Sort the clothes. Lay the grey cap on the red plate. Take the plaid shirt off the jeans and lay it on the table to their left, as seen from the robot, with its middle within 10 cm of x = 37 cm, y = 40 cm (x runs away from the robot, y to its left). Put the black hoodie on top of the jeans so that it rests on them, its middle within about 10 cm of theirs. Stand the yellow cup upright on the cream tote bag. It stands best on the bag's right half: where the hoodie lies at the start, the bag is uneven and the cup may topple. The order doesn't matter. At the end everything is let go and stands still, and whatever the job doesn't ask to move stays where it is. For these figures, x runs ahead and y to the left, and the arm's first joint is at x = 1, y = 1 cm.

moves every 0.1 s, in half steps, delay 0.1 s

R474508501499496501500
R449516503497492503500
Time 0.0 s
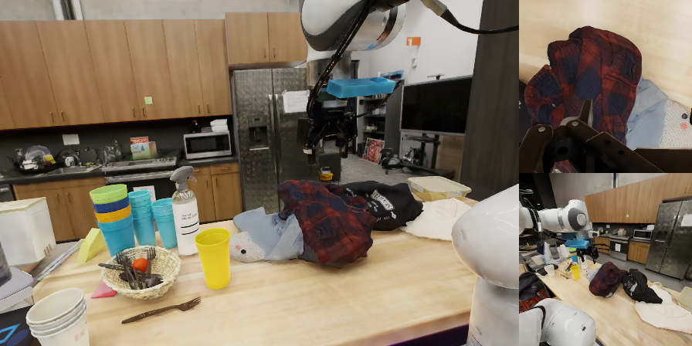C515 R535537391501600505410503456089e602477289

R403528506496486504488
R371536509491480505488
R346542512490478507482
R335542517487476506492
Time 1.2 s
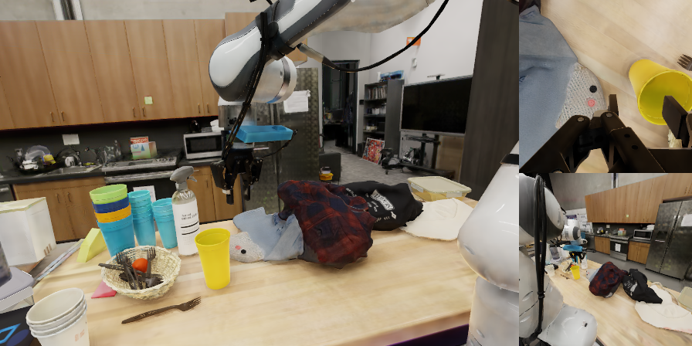C515 R480557393492600495427491432047e580467326

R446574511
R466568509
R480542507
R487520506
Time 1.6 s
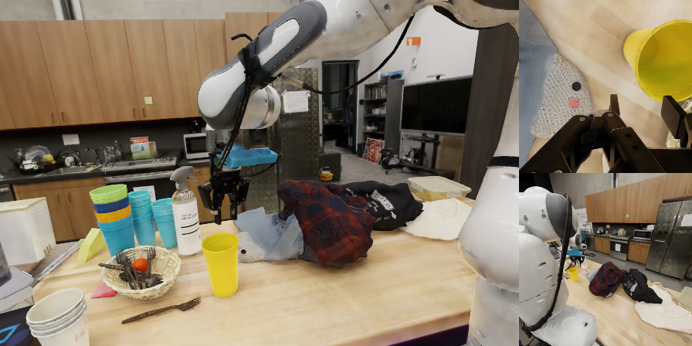C515 R472569394492599492428489431045e573468336

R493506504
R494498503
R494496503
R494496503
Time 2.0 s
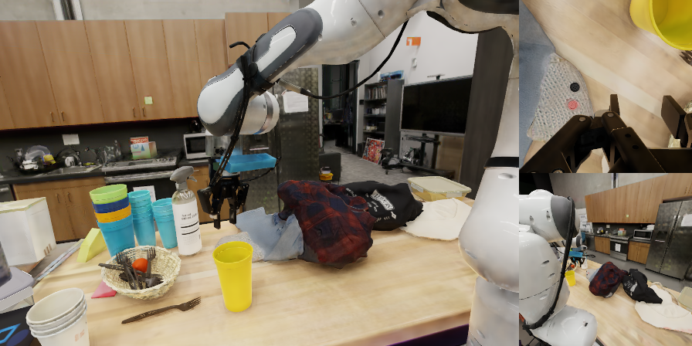C515 R471571394492599491428488431045e572468338

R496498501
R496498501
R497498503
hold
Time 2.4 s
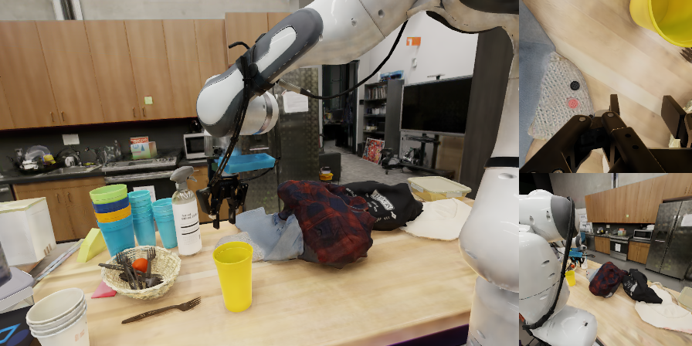C515 R471571394492599493428490432045e572468337

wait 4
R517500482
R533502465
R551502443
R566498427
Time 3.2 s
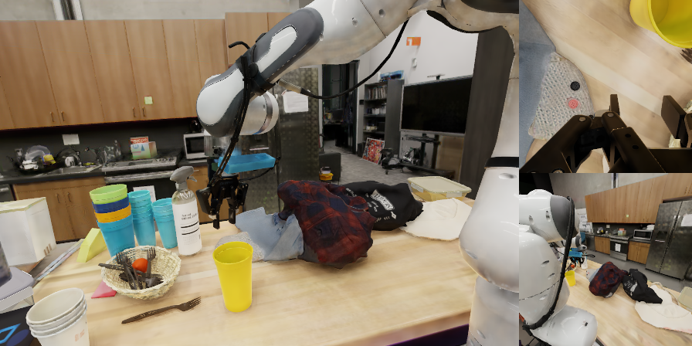C515 R472572393493599493428490432045e573468336

R575494419
R581492417
R578500425
R573508434
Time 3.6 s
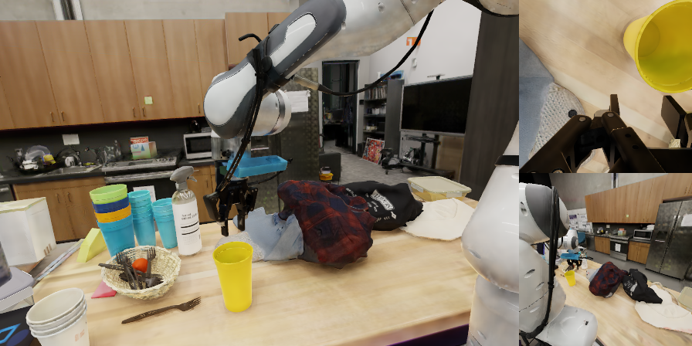C515 R479572383494600492427490433045e578467327

R555524453
R538536471
R524544481
R513546488
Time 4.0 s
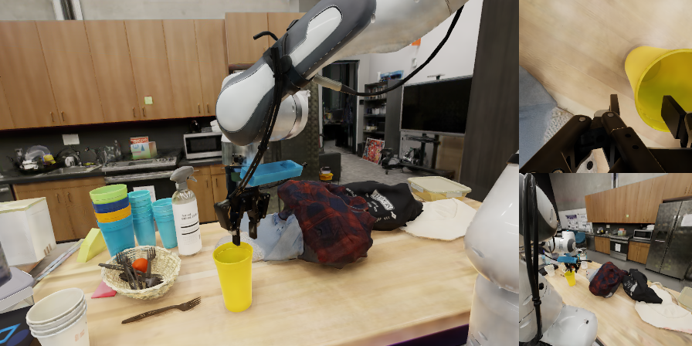C515 R485574377494600494427492433045e583467320

R509540489
R503536489
R502526490498496504460
R500518492497496503460
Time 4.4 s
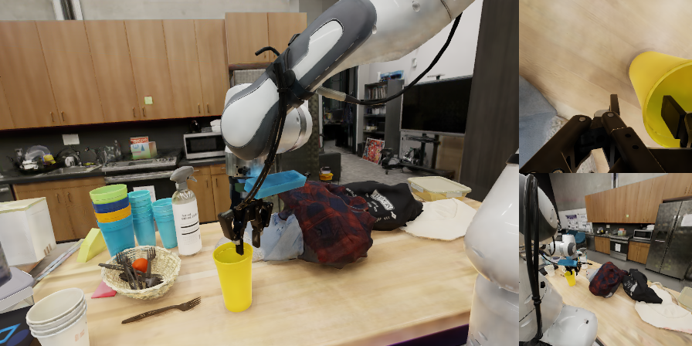C515 R486580376494600494427492433043e582467321

R502512493497498503460
R503508495498498504469
R503506495498498504480
R503506495498498504490
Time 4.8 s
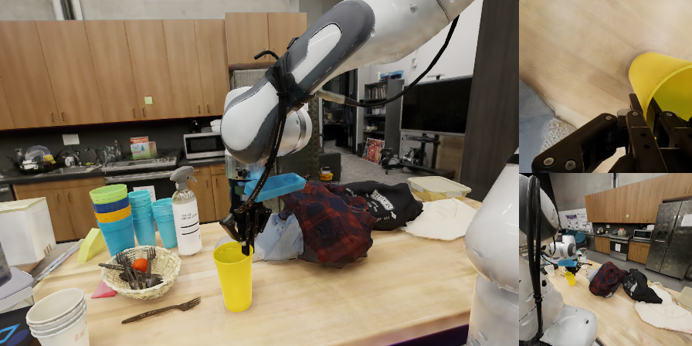C515 R486580376494600494427492432008e582467321

R506508495
R507508496
R507506496
R509506498
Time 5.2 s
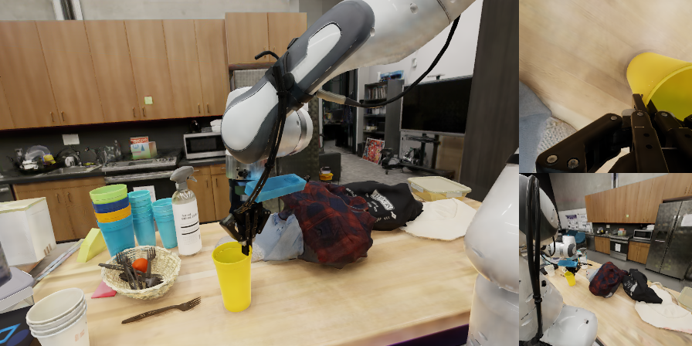C515 R485580376492600494427490432004e582467321

R509506498
R507506496
R507506496
R507482496
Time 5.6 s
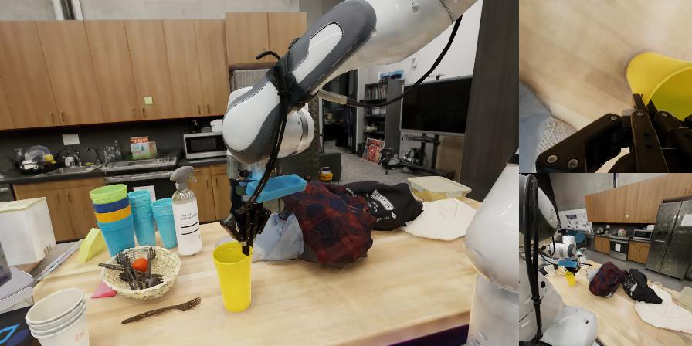C515 R485580376492599494428490432004e583467320

R506456497
R506422497
R501388501
R497352505
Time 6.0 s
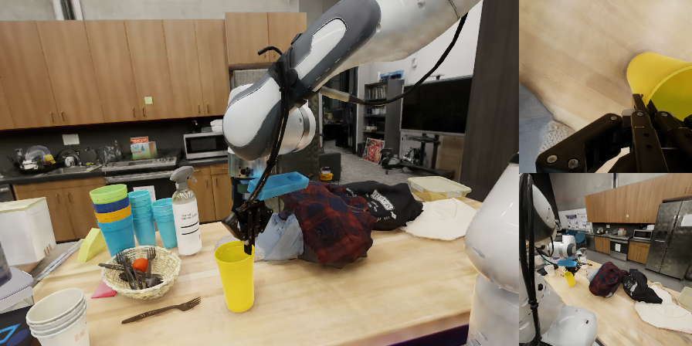C515 R487576374493600493428490432004e585467317

R493328507
R493338507
R493356507
R495400507
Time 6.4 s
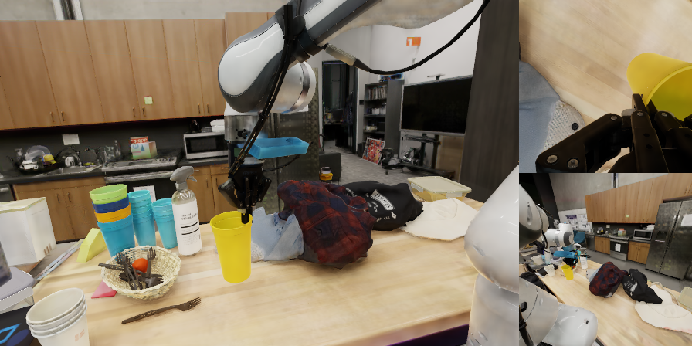C515 R487559374493600494428490431004e589468312

R495436510
R497460511
R498470513
R498470513
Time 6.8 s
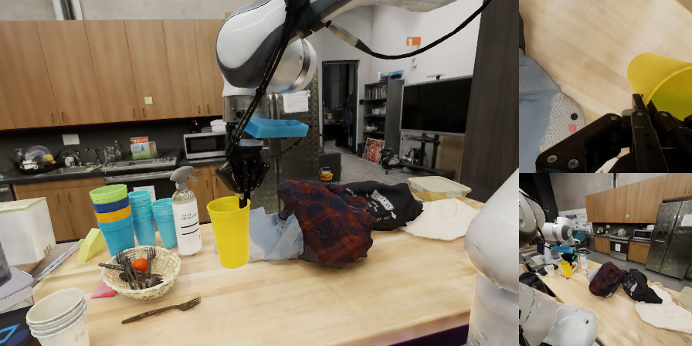C515 R487552374492599494428490431004e590468311

R497470511
R497474511
R497482508
R498492507
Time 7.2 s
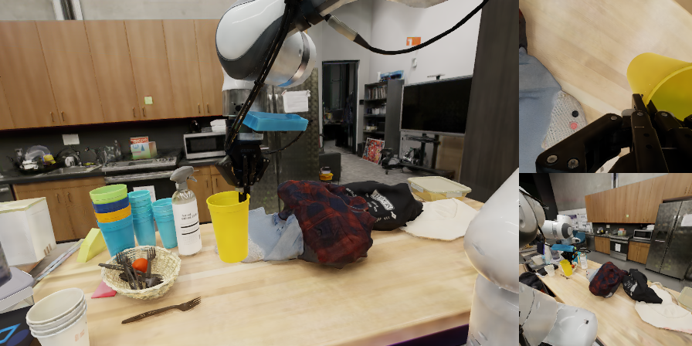C515 R487549375492599493428489431004e590468311

R498500504
R500504503
R500504500
hold
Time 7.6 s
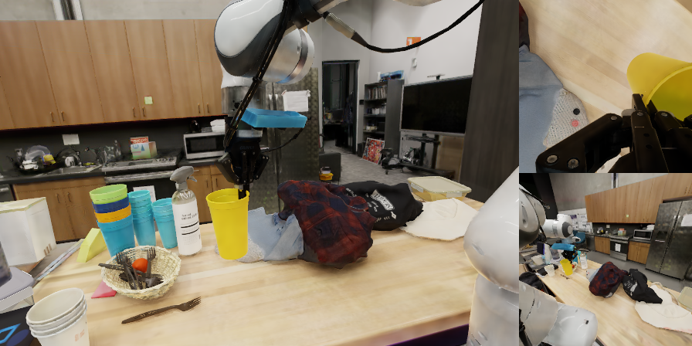C515 R486548376492599493428490431004e590468312

hold
hold
hold
R522484507500502500497
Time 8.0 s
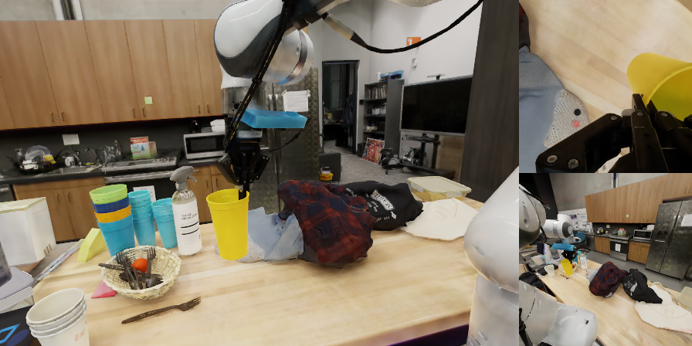C515 R486549376493599493427490432004e590468312

R546468518500504500497
R586444536500510500497
R619426549501512501497
R644422556503512503497
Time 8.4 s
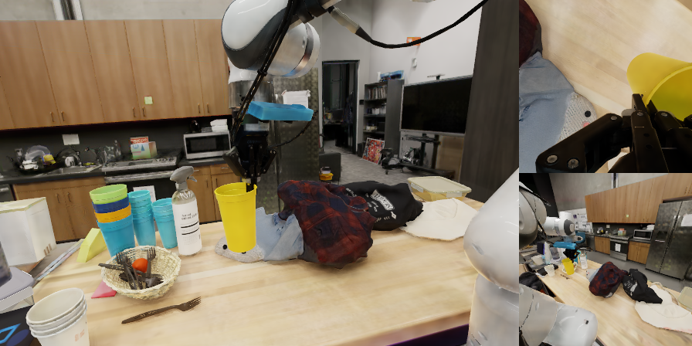C515 R493545379494600492425490435004e592468310

R656428556503508503497
R663446555503512503497
R666464553503518503497
R669484553501520504497
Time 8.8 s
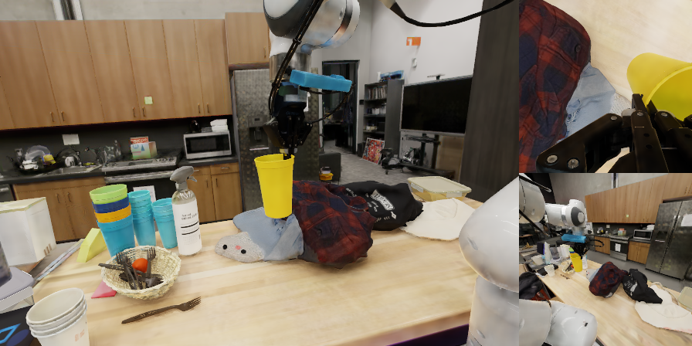C515 R515533390494600494418491443004e598470303

R667496551501518504497
R667504551501516504497
R664506551503516503497
R662508551503516503497
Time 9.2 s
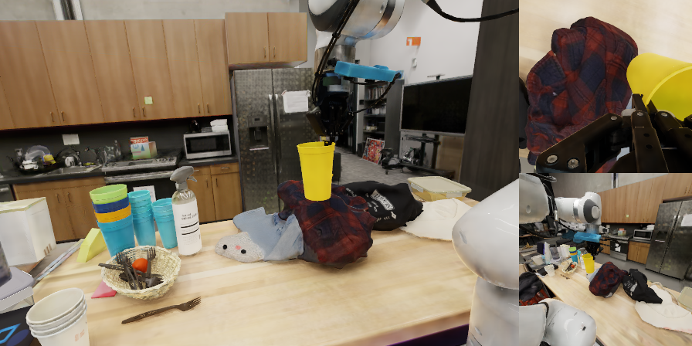C515 R541530400493600495411491455004e601473298

R660510550501514504497
R659514551501514504497
R657516552501512504497
R654518555501514504497
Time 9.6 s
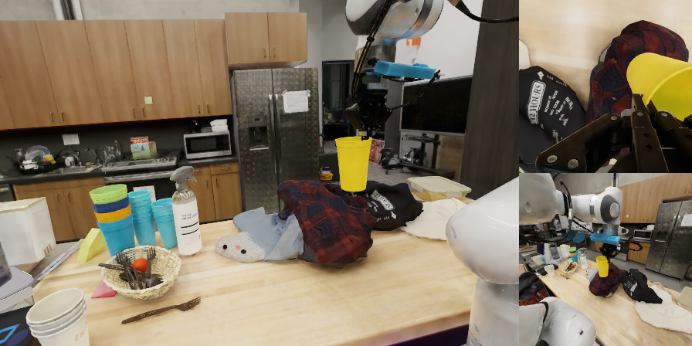C515 R570530411492600496406491467004e601473297

R652520562501514504497
R651520572503514503497
R650522580503514503497
R650524583501514501497
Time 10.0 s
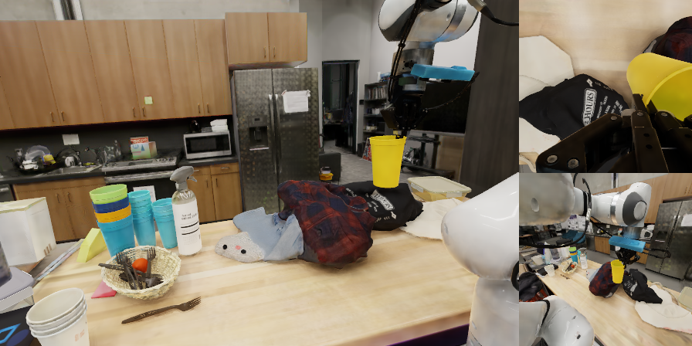C515 R592532417491600497403491477004e601472300

R653526586501512501497
R654528588501512501497
R655528589501512501497
R658528589503514500497
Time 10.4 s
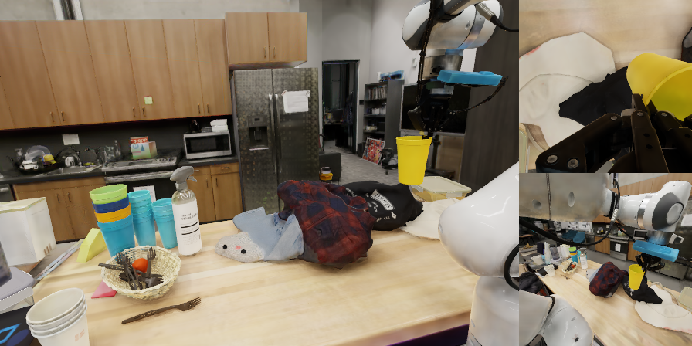C515 R616536427490599498401490488004e600469311

R659526591503514500497
R657528591503514500497
R654532593503516503497
R637552587503512503497
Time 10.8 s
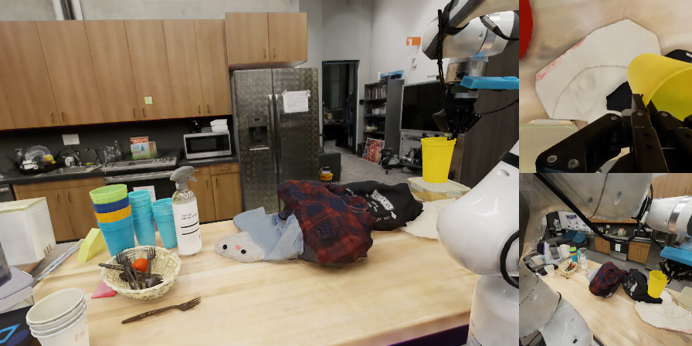C515 R640539437491600499400491500004e600467327

R620574580503508503497
R589602566
R564622553
R542628540504496502497
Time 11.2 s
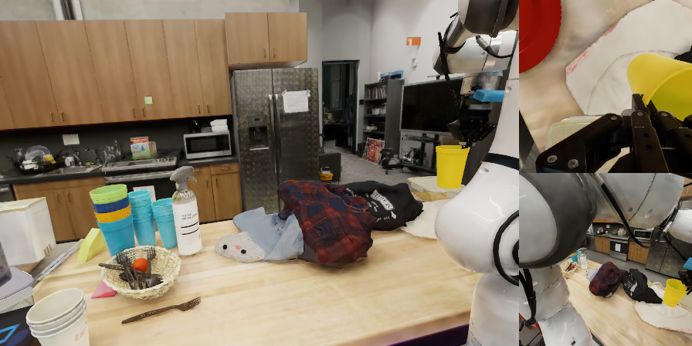C515 R657550445491600498401491507004e599468345

R530626530506494500497
R517606519507494502497
R511586512508496503497
R504564507510496505497
